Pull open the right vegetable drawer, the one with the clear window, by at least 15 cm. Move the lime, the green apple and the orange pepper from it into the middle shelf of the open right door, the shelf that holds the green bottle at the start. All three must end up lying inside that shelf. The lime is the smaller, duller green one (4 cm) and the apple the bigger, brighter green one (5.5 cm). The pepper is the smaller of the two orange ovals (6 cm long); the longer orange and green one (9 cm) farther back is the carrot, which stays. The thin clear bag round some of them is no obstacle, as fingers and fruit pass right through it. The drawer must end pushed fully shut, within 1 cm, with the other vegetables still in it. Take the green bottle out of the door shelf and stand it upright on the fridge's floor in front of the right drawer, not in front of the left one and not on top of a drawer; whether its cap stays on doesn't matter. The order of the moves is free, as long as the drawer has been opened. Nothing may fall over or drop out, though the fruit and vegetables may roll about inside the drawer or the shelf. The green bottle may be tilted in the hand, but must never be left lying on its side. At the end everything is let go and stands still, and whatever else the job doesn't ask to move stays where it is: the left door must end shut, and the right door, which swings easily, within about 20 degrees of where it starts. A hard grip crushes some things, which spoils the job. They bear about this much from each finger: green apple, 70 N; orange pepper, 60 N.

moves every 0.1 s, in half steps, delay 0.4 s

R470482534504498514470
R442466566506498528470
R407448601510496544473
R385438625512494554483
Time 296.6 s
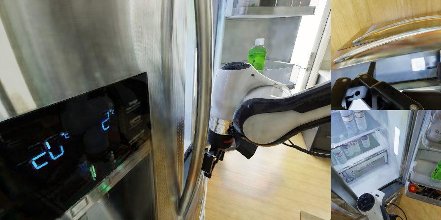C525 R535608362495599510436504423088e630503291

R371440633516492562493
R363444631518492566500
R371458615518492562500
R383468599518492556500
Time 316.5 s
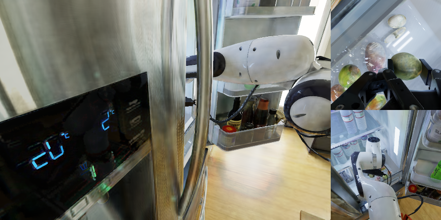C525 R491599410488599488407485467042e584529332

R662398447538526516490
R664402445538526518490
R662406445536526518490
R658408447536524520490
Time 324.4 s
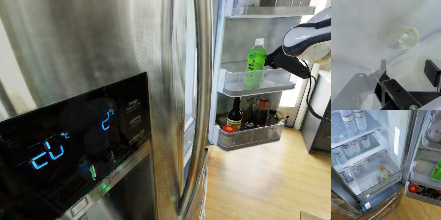C525 R611554465471570566411455508060e643505306

R532420420502508512500
R523428408502510512500
R515432398500512512500
R495440380496514510500
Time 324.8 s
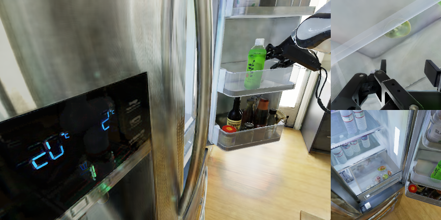C525 R615541458470568567411455507060e650506298

R479446364492514510500
R449468364488516508500
R427488368486518506500
R399518387482520502523
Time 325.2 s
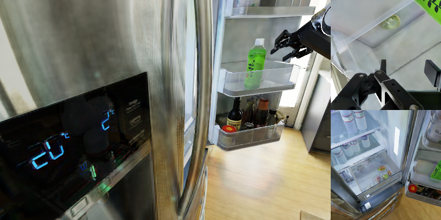C525 R618528445469565569414450508060e656509285

R383538407480522500523
R362556431478524498520
R350566447478526496511
R344576467476528496500
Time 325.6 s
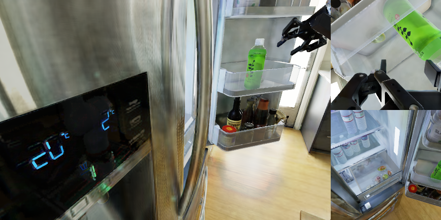C525 R608522424470568567416448515062e657512272

R342582485476528494500
R352586505478528492500
R360586519478526492500
R374580533480524492500
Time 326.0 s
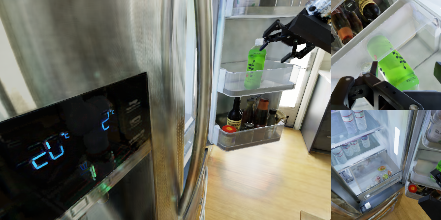C525 R584528411476574563416451525083e651511268

R384578541480524492500
R390578547482522492500
R390580551482522492500
R392584557482520492500
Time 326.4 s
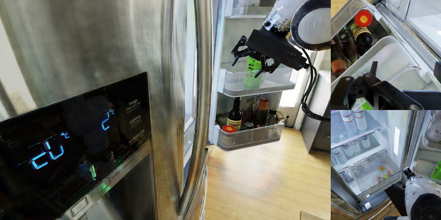C525 R562540407484581557417458536083e641507274

R394586561482520492500
R386598571482520490500
R378608579480520490500
R367622589480520488500
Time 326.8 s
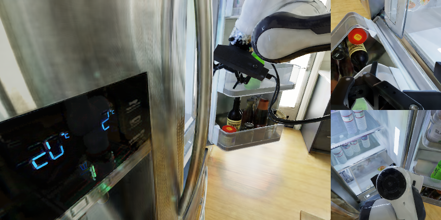C525 R546551410491585552417464544083e630504286

R361634597478520488500
R365640601478518488500
R369644603478518488500
R381648603478518488500
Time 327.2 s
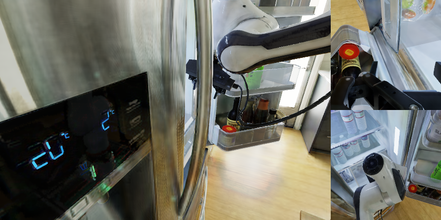C525 R531564416499589546418473550083e616505302

R391652601480518488500
R409654595480516488500
R425656590482516488500
R450646576484514490500
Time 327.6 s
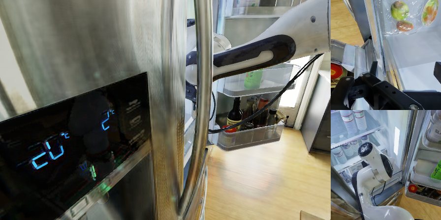C525 R515583427507593537419484556083e600515323

R470634566486512492500
R488596546490510496500
R500562530494506498500
R504532516496504500500
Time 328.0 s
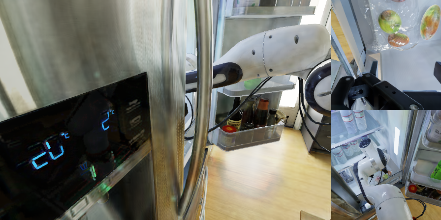C525 R504603437515595528421495561083e585531338

R506518508
R504514506
R506518504
R506520504
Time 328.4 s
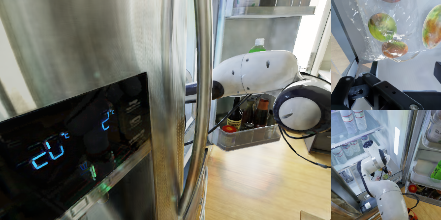C525 R503613442518595525422498563083e580542344

R506520504
R506520504
R506520504
R502518502
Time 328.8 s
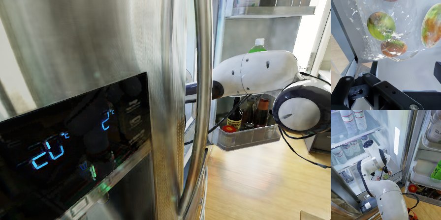C525 R503613442518595525422498563083e580542345

R500514502
R498508502
R496502502
R496498502
R498496500
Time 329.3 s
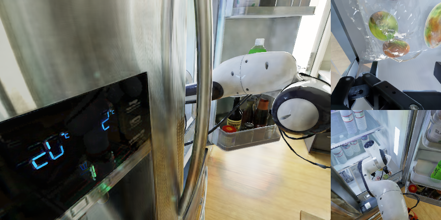C525 R504615442518595524423499564083e580543345

R498498500
hold
hold
hold
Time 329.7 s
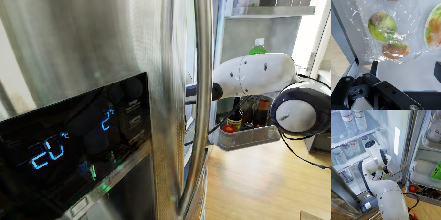C525 R504615442518596523423499564083e580544345

R510538504496500496500
R518572510492500494500
R528600516490500494500
R532614522490500496500
R526602524
R518584526500498502500
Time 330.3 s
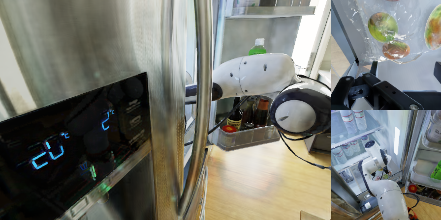C525 R505618442519596522423501564083e579545346

R506550520
R500526512506498504500
R500514506
R502512504
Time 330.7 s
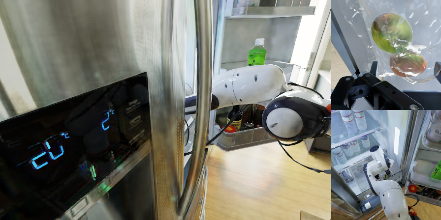C525 R510634445522596516423507564083e579551349

R506510502
R504508502
R504502500502500500460
R504496498502500500460
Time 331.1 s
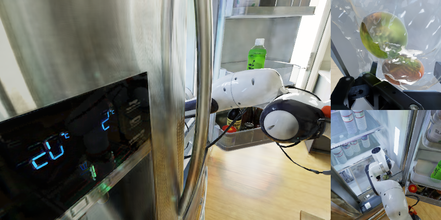C525 R509637446521596517423505564083e579552351

R504492498502500500460
R504490498502502500460
R504492498502502498460
R504494498500502498460
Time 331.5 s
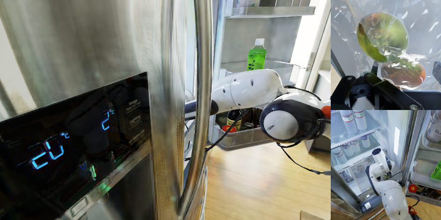C525 R509639446520596518423504563070e579552350

R502498498500502498460
R502498498500502498460
hold
hold
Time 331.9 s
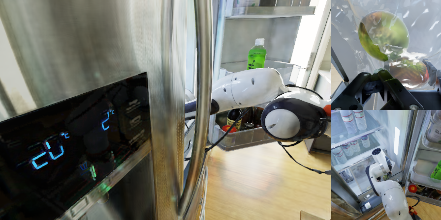C525 R510638446520596519423504563052e579551350

hold
hold
hold
hold
hold
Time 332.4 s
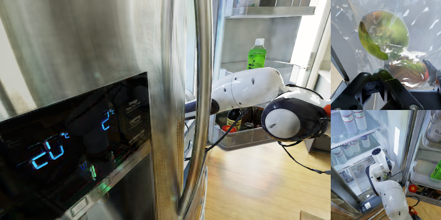C525 R510638446520596519423504564052e579551350

hold
hold
hold
R492464496
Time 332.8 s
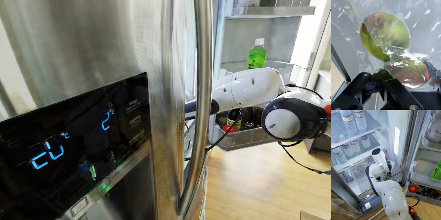C525 R510638446521596519423504564052e579551350

R484428490
R476394482502496502490
R472374476502494502490
R472370472504492504490
R476376468506488506490
R490384464506486506490
R506388456506484506490
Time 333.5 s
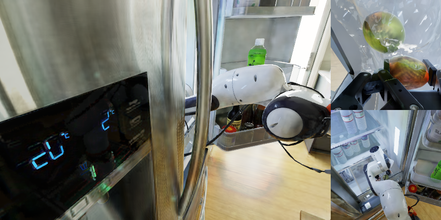C525 R508626444521596520424503564052e579548348

R532392444506482504490
R548392434506482506490
R568394422508480508490
R587398415510478510490
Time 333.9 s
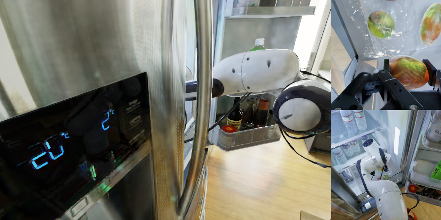C525 R504606440517595526422498562052e581538342

R609402403512476510490
R627406393514476512490
R637412387514476512490
R643420387514476514490
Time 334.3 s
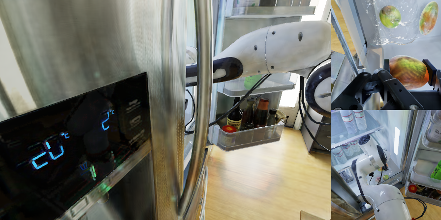C525 R510587432514594531418493557052e591523331

R647426393514476514490
R647430403516476514490
R647432417516476514490
R644434427518476514490
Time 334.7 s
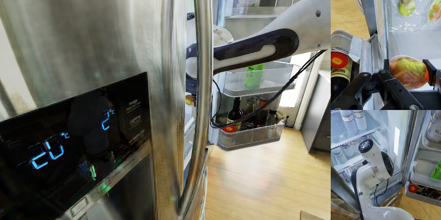C525 R527570420507592539414486549052e609508312

R636438445518478514490
R628440459518478514490
R616446477518480512490
R608448493516480512490
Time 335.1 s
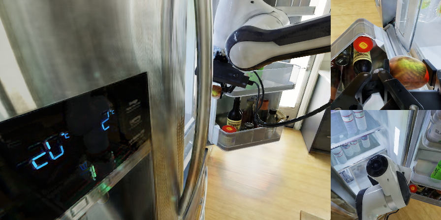C525 R549557409500589546412478541052e628504290

R610446511518480512490
R614440525520480512490
R626434543522480512490
R634428557522480512490
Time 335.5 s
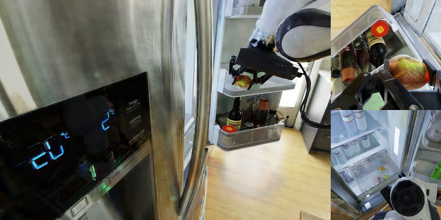C525 R570547405492585552411471534052e643507274

R632430575522480510490
R625432589524482510490
R609440607522484508490
R593446621522484508490
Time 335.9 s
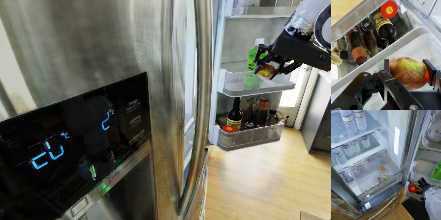C525 R591538409484580558411464526052e652511268

R567462634520484506490
R549476648518486504490
R525498658516488502490
R509516666514490500490
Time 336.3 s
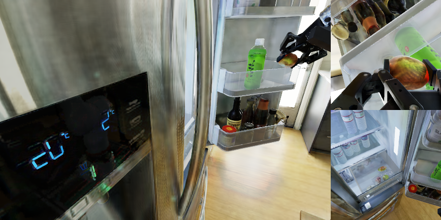C525 R612532421476573564412456518052e658513269

R485536658512492496490
R471550648508496492490
R459554622506498490490
R455552604504498490490
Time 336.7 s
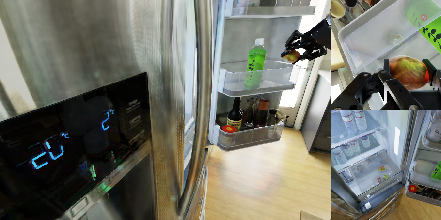C525 R621534438468569565414450510052e659510281

R459544588506498490490
R466540578506500490490
R478530568508500490490
R484522562510500492490
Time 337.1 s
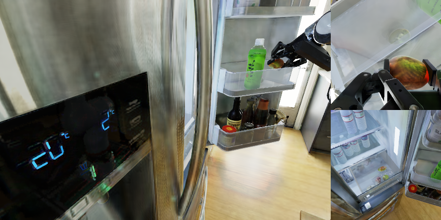C525 R616546454467570564414451510052e653507295

R492506552510500492490
R496500538510500494490
R498498528508500492490
R500498522506498494490
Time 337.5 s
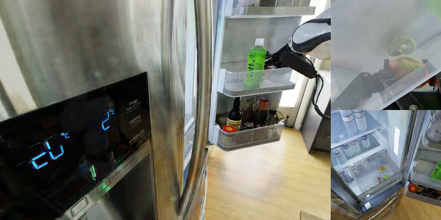C525 R611554461468571563413452510052e645505303

R500496518506498494490
R498496518506498494490
R498494516506498494518
R498494516506500494518
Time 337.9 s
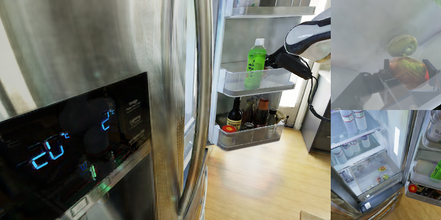C525 R610554463469570564413452510052e642505306

R498494514504500496518
R500492510504500498512
R502490506
R504492502
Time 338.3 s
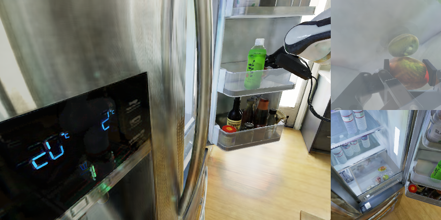C525 R610555464469570564412453508057e641505307

R504494498
R502498496
R498500496
R498500496
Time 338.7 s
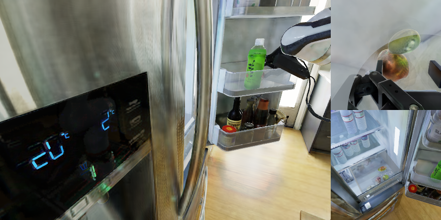C525 R610554466470569566411455508070e639505307

R498500496
R498500496
R498500496
R498500496
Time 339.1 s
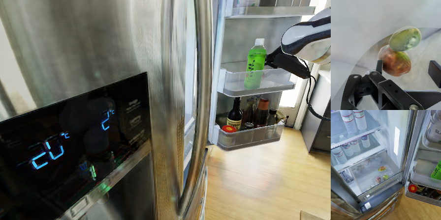C525 R611554466470569566411454508070e640505307

R498500496
R496502496
R496502496
R496504496
R498504496
R500504496
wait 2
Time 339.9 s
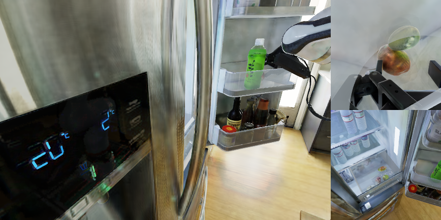C525 R610553466470569566412454508070e640505307

hold
hold
hold
hold
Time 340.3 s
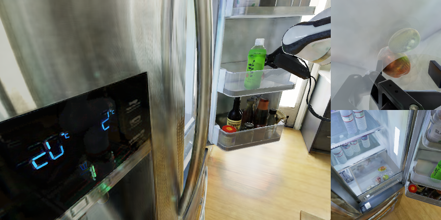C525 R610554466469569565412454508070e640505307

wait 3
R512472480
R522442458
R528420442500504504500
R532412432500506510500
R530416428500508514500
R528424428500508516500
R518432420498510518500
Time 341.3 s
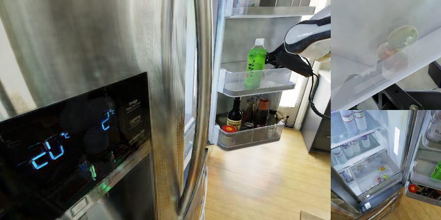C525 R612548463471569567410456506070e643505303

R513434412498510518500
R499440392494512518500
R487444376492514518500
R461464372488516514500
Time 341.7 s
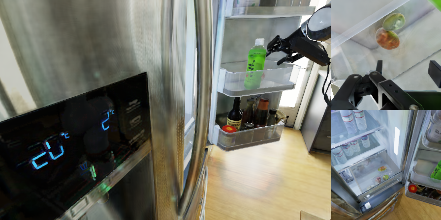C525 R617534453469565569413451507070e651507292

R441484374484516512500
R413512389480518508510
R397530405478518504510
R376550423474520502509
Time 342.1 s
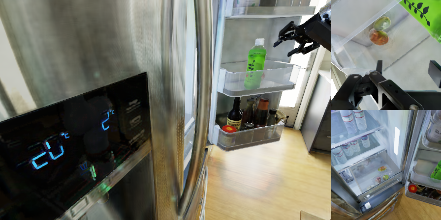C525 R616522438467563571418444511070e655509279

R362562437472522500500
R352576453470524496500
R346584467468526494500
R350590487470526494500
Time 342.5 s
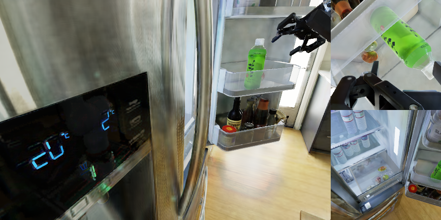C525 R596522419470568567420444520080e652511269

R354592503470526492500
R368586519472526492500
R378582529474524492500
R390576537476522492500
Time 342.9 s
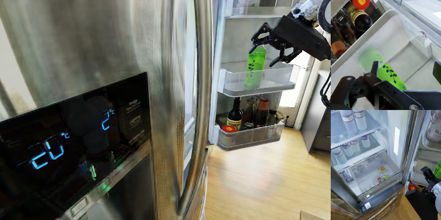C525 R575532410476576561420449531081e646509269

R396576541478522492500
R398578545478520492500
R396582547478520492500
R386592555476520490500
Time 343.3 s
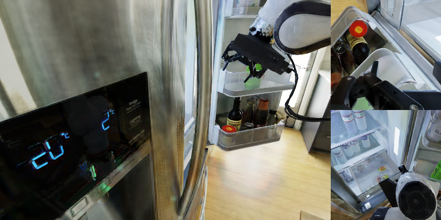C525 R555545409484583554420457542081e635505278

R378602561476520488500
R368616569474522486500
R360628575472522486500
R360636579472522484500
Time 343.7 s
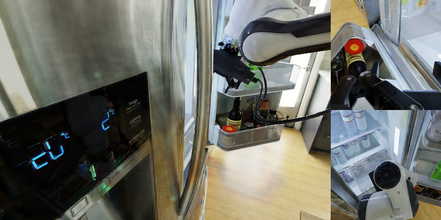C525 R540556412491587548421465550081e624504291

R364640581474520484500
R372644579474520482500
R380648577476520482500
R394650569476518482500
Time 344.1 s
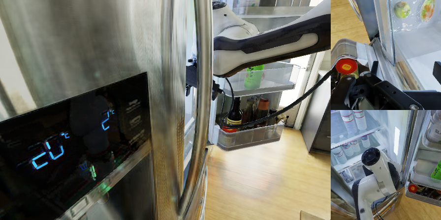C525 R523573418500592538422477558081e610508310

R408652563478518482500
R434642552482516482500
R454630540486514484500
R476592526490512488500
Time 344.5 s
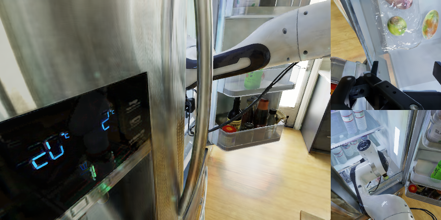C525 R508592426511596527423491563081e593521330

R492556514496510492500
R500526508498508496500
R506510504500508496500
R504506500500506496500
